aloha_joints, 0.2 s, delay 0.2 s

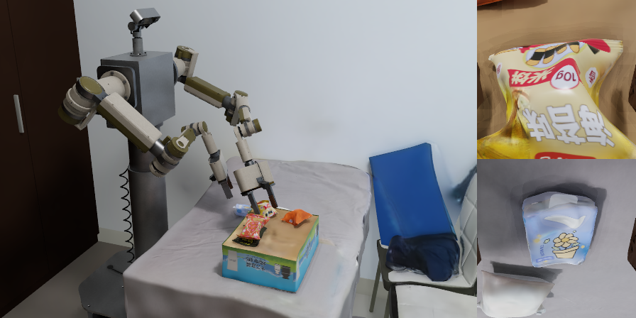R joints -42 97 -90 -152 -89 75, 352 73 108, 33 12 -94, -35 94 0, 82. L joints 18 101 -54 129 -58 136, 572 -119 152, 46 -26 -85, -50 -87 -1, 79. Camera 1032 -1676 937, -32 88 -34, 94 34 0
[0.312, 1.770, -0.936, 2.243, -1.011, 2.374, 0.94, -0.738, 1.694, -1.572, -2.646, -1.561, 1.303, 0.98]

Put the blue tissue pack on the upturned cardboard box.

[0.218, 1.679, -1.100, 2.157, -1.076, 2.336, 0.94, -0.736, 1.768, -1.319, -2.629, -1.414, 1.222, 0.98]
